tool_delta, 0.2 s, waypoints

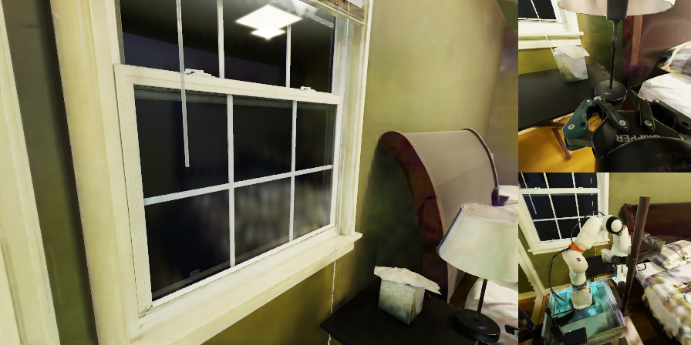R 773 595 646, -27 31 91, 96 1 28, 57. Camera 684, 0 20 98, 100 -1 0

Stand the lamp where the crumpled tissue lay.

R490502504500500499501
